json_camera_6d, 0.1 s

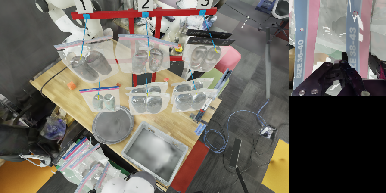R -339 662 1278, -43 -9 90, 79 45 42, 40. Camera 1439, 1 -50 -86
{"arm": {"position": [-0.339, 0.662, 1.278], "rotation": [0.440, -0.890, 0.119, 0.790, 0.447, 0.420], "gripper": 0.040}}

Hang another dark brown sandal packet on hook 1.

{"arm": {"position": [-0.339, 0.647, 1.251], "rotation": [0.440, -0.890, 0.118, 0.790, 0.447, 0.420], "gripper": 0.000}}
